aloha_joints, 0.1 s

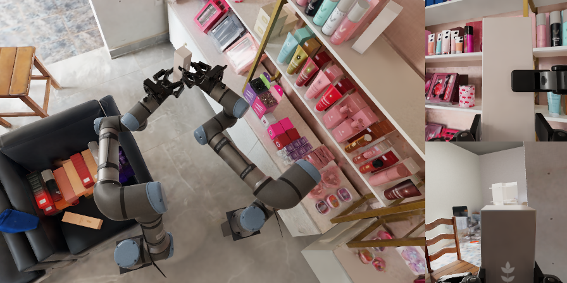R joints -65 -93 -96 9 100 4, 649 -96 628, 82 58 0, 57 -82 -8, 48. L joints -94 -112 -85 33 40 -13, 649 -75 582, 57 -81 17, -82 -58 0, 62. Camera -45 82 1520, 34 -21 -92, -26 -96 12
[-1.636, -1.951, -1.491, 0.568, 0.696, -0.219, 0.70, -1.131, -1.631, -1.667, 0.154, 1.743, 0.071, 0.54]

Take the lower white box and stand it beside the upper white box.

[-1.597, -1.905, -1.564, 0.603, 0.662, -0.233, 0.82, -1.184, -1.652, -1.640, 0.148, 1.790, 0.071, 0.08]
